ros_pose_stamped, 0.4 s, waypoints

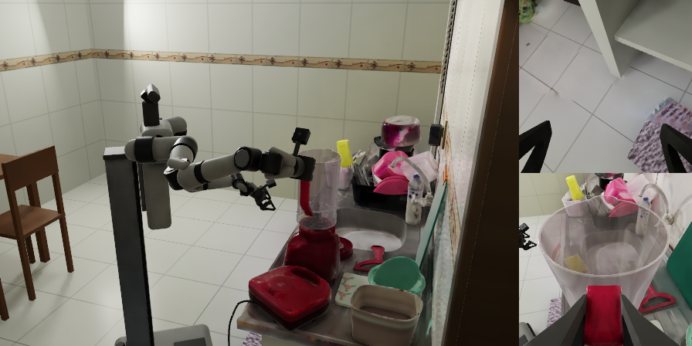R 462 -561 405, 66 68 -33, 72 -70 -1, 26. L 592 286 -86, 75 15 -65, 0 -97 -23, 89. Base. Camera 9 -1764 857, 23 91 -34, 97 -25 0
right_pose: {position: {x: 0.4624, y: -0.5613, z: 0.4052}, orientation: {x: -0.754, y: -0.315, z: -0.530, w: 0.227}}
right_gripper: {position: 0.0259}
left_pose: {position: {x: 0.5918, y: 0.2864, z: -0.0860}, orientation: {x: -0.906, y: 0.050, z: -0.406, w: 0.105}}
left_gripper: {position: 0.0893}
base: {forward: 0.0000, left: 0.0000, turn_left: 0.000}

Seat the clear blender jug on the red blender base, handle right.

right_pose: {position: {x: 0.4633, y: -0.5599, z: 0.3946}, orientation: {x: -0.750, y: -0.317, z: -0.534, w: 0.228}}
right_gripper: {position: 0.0000}
left_pose: {position: {x: 0.5918, y: 0.2865, z: -0.0859}, orientation: {x: -0.908, y: 0.048, z: -0.404, w: 0.104}}
